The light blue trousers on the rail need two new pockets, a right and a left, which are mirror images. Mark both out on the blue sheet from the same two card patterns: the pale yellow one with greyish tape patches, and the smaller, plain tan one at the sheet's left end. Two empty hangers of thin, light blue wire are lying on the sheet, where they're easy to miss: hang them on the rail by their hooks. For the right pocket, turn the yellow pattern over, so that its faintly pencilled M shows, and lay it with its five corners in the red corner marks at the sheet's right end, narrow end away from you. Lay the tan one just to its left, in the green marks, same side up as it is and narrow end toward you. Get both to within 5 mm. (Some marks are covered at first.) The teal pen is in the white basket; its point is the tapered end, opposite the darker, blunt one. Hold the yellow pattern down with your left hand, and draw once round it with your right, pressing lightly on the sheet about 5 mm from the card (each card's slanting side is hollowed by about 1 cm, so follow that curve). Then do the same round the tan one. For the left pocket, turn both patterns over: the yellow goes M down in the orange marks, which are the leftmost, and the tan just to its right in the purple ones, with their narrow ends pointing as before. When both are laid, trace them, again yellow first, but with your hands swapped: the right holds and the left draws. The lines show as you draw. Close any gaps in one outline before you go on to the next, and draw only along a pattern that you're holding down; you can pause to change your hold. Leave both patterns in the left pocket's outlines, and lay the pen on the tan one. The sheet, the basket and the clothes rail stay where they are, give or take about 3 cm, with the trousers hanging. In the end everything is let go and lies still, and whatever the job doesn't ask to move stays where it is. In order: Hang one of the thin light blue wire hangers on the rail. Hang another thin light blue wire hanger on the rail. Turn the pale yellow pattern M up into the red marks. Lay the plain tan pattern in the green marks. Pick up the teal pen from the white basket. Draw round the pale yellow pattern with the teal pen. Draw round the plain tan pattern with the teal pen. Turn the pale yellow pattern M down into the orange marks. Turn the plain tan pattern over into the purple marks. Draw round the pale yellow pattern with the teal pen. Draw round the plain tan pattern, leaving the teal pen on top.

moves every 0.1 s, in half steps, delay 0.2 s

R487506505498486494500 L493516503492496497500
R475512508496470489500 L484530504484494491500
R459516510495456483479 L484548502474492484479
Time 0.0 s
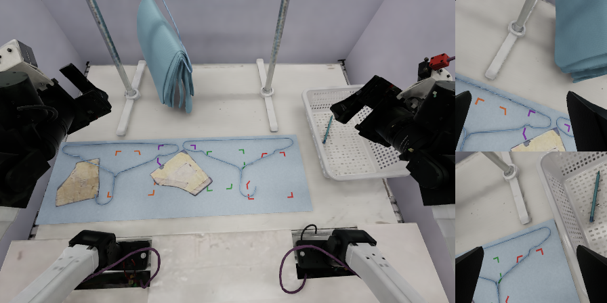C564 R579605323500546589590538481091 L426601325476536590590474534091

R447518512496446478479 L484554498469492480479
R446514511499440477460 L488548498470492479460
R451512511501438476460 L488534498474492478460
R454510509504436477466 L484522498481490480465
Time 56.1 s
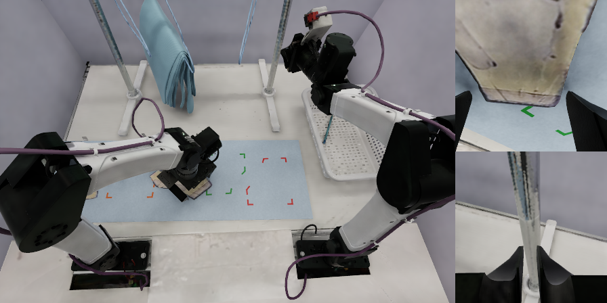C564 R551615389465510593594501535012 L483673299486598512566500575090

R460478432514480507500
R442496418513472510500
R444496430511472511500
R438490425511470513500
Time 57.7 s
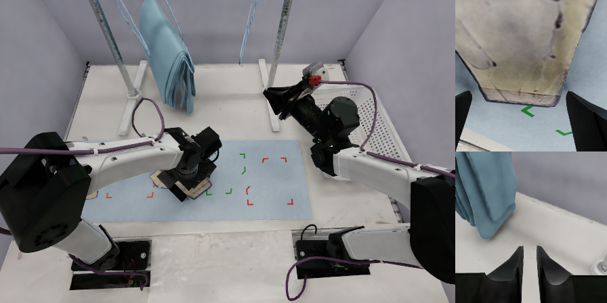C564 R534617352436491577577504564012 L483673299486598512566500575090

R471514438498482507500
R471512438500482506500
R473510444500482504500
R476508451500484504500
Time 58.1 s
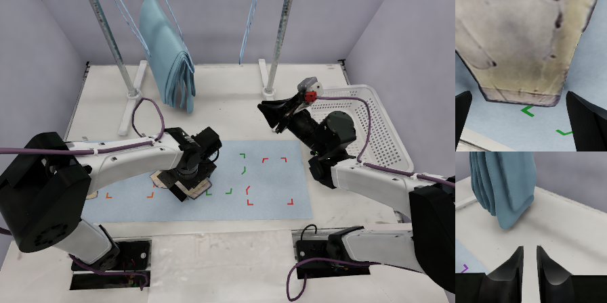C564 R530621342430491571571505570012 L483672299486598512566500575090

R479508457498486505500
R479510459497488503500
R480512461495488504500
R483512462495488504500
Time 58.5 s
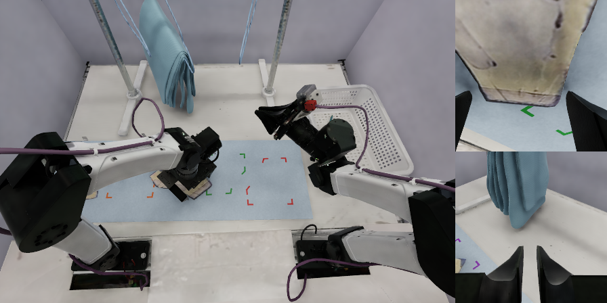C564 R527621338427488567567505574012 L483672299486598512566500575090

R483514462495488504500
R485514467494490502500
R486512471494492502500
R490512476494494500500
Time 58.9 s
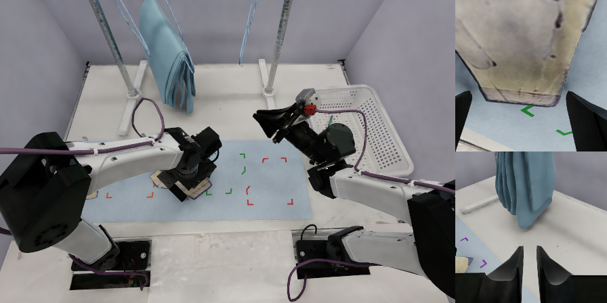C564 R526621335425487565565505576012 L483672299486598512566500575090

R491512478494494500500
R492514480494494500500
R490518480494494500500
R491516482494494500500
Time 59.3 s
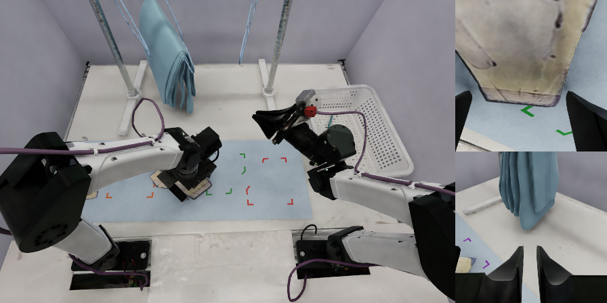C564 R526621334425486565565505576012 L483672299486598512566500575090

R496510489
R499502496
hold
hold
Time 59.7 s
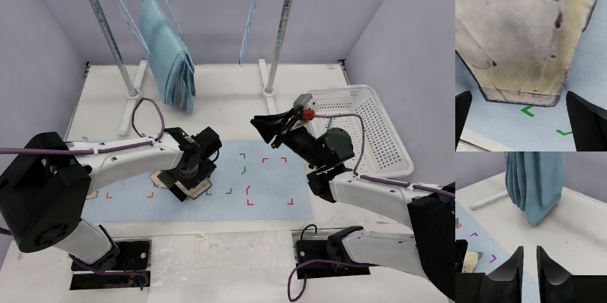C564 R524623332423488563563507578012 L483672299486598512566500575090

hold
hold
hold
hold
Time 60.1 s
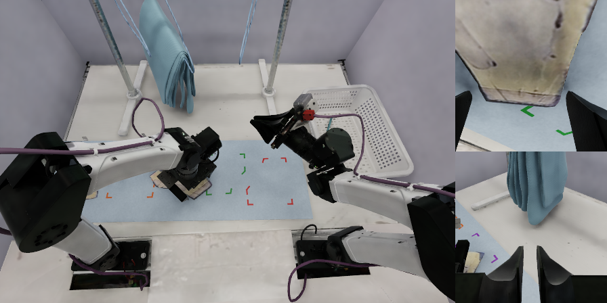C564 R524623332423488563562507578012 L483672299486598512566500575090

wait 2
L501506502
L501510504500498500500
L501516504
L501522504
L501518502
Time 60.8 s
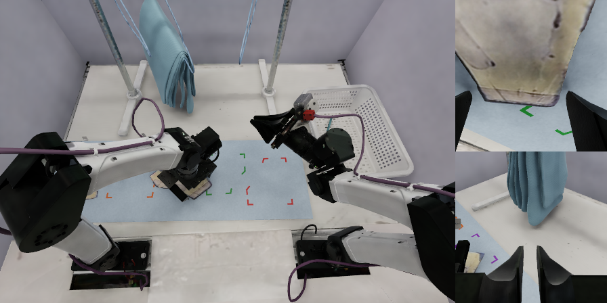C564 R524623332423487563562507578012 L483673299487598512566500575090

L498514501
L497510497
L497508497
L496508495
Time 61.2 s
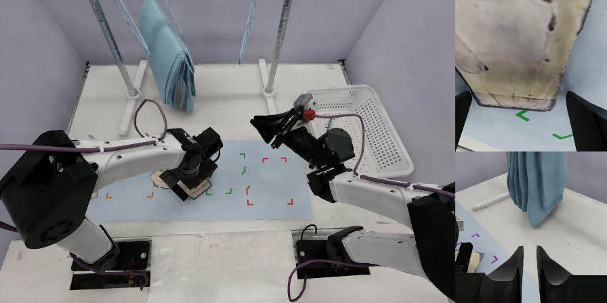C564 R524623332423487563562507578012 L484674300487598512566499575090

L494508496
L494508496
L494508496
L494508496
L494506496
L496506495
L496506495
L496506495
L504490505503498497500
L514474514510500492500
L514474514510500492500
L513476512510500492500
L511476513510500492500
L511476513510500492500
L511476513508500493500
L511476513508500493500
L508478510506500493500
L507484506505500496500
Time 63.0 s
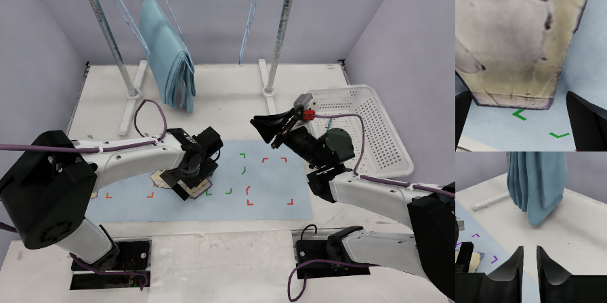C564 R524623332423487563562507578012 L484674301489598514566497575091

L503490503
L501498502
hold
hold
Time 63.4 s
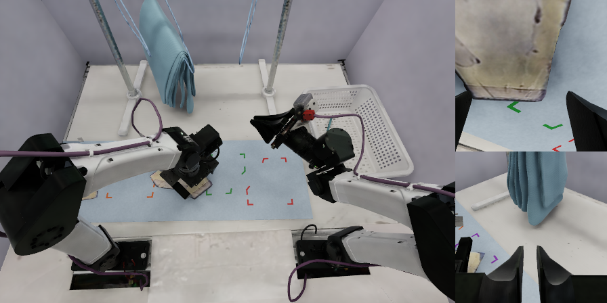C564 R524623332423487563562507578012 L485671302491598516566494575091

L497504497497500503500
L493506494496498506500
L488510492492498507500
L485514489491496510500
L485514489491498510500
L487514488491498510500
L488512492492498507500
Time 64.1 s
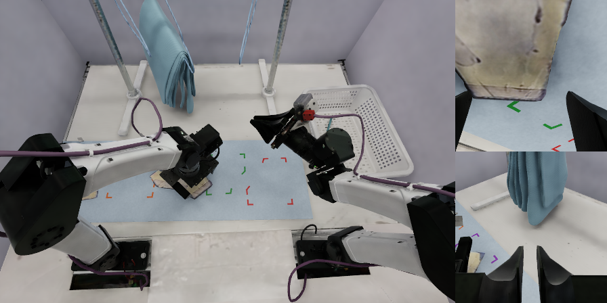C564 R524623332423487563562507578012 L485671302491598516566494575091

L491510493494498507500
L491510495494500507500
L491512493494500507500
L491510495496500506500
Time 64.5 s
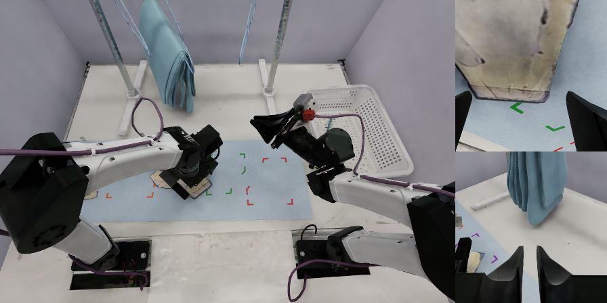C564 R524623332423487563562507578012 L485672301489598514565496576091

L494506496
L495502498
hold
hold
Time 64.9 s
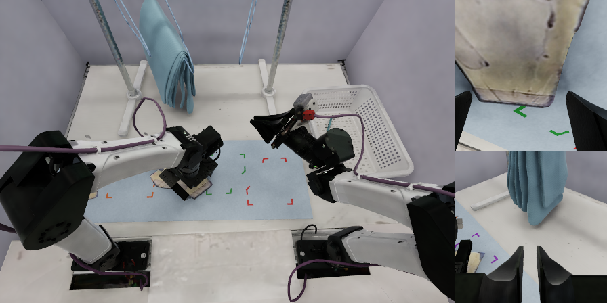C564 R524623332423487563562507578012 L484673300487598512565499576091

hold
L498506501
L497510499
L495516498
L495520498499500503500
L495518498
L495516498
